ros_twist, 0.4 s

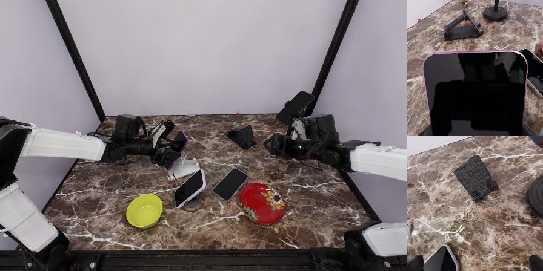R 333 -264 145, 73 35 -58, 15 -92 -37, 95. L 338 111 132, 39 -79 -47, -90 -44 1, 72. Camera -179 -7 635, 76 1 -65, 0 -100 -2

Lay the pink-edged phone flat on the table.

right_twist: {linear: {x: 0.000, y: 0.000, z: 0.000}, angular: {x: 0.00, y: 0.00, z: 0.00}}
right_gripper: {position: 0.095}
left_twist: {linear: {x: 0.002, y: 0.000, z: 0.002}, angular: {x: -0.01, y: 0.00, z: 0.00}}
left_gripper: {position: 0.030}
